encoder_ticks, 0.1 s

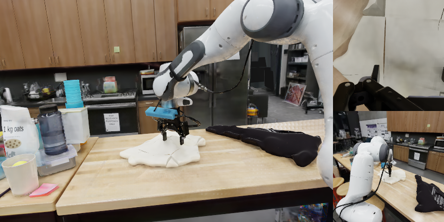R joints 9 23 10 -104 -5 128 74, 613 203 67, 0 0 -100, 80 60 0, 89. Camera -229 449 431, 94 -25 -24, -27 -96 -6
2154,2306,2161,867,1988,3502,2894,89

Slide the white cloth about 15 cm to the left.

2152,2265,2166,892,2000,3439,2884,89
